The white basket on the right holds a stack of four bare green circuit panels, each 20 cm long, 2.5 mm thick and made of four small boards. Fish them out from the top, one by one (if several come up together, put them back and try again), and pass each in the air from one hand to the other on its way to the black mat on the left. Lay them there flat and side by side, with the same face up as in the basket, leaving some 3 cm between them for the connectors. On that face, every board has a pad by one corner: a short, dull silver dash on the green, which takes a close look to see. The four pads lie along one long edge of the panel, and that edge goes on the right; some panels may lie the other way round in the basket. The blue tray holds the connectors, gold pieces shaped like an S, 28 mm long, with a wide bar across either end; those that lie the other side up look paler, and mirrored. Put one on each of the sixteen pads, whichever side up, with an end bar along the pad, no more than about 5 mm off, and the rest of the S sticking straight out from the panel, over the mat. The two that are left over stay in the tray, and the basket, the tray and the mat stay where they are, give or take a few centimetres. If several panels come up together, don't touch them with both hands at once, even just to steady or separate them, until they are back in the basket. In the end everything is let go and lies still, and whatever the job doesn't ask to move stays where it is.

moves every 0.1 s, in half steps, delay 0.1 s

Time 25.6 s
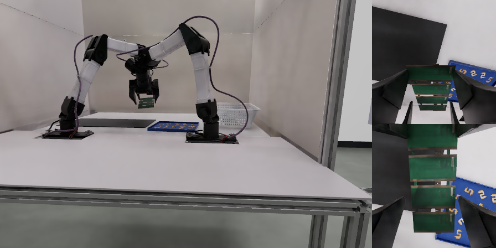C510 R445522542494563578599495512094 L443519568504593536599492512078

R507492487
R509484475 L497504497
R536474470496502499500 L483510505
R566464470494506500500 L468516512
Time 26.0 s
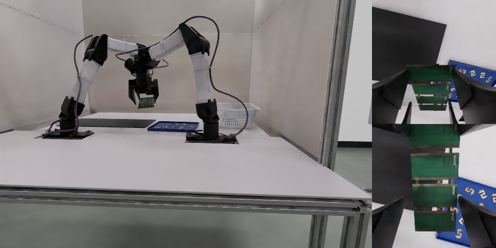C510 R444521541493563578599495513094 L443519568504593536599491512078

R593468488492510499500 L445524519
R606482501487510500500 L426532523497504501490
R609500515484510497500 L420526523500506500490
R607514516483506494500 L422518523501510498490
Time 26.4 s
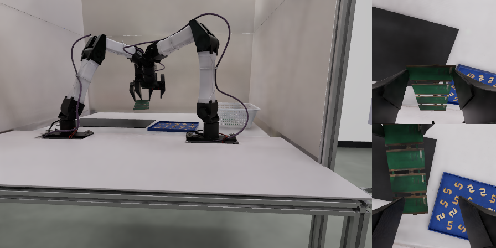C510 R455515540494563577600498509094 L434523571501594533599494514078

R599514514481502493500 L421516521501512498490
R595510512482500496500 L422518517499514497490
R595506512482500498500 L418522516496516499490
R595508512482500498500 L417522513496516499490
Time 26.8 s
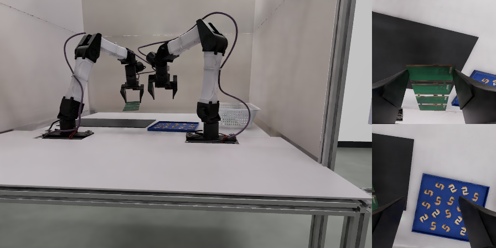C510 R471516544499568573600498503094 L420525574501595532599495512078

R594508510482498498500 L417522513496518499490
R590510509482496496500 L416522510496518501490
R592512505482496498500 L416522510496518501490
R590512504484496498500 L418522511496518501490
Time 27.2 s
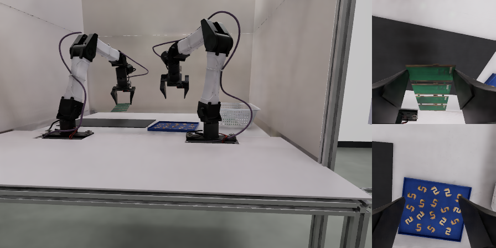C510 R486515549502572570600499498094 L406528577502596529600496509078

R589512502484494498500 L418524509496518501490
R589512500485494499500 L416524509496518501490
R585512498485492499500 L417528507494518500490
R585512498485492499500 L417532507494518500490
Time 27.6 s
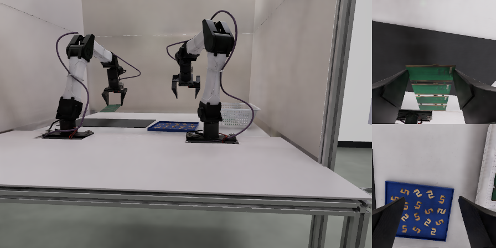C510 R501516552504575566600499495094 L392530580502596527600497505078

R585512498487492500500 L417536507492518499490
R583512500487492502500 L417542507489518500490
R583510500489492502500 L419548507487518500490
R581510499489492502500 L420552510487516500490
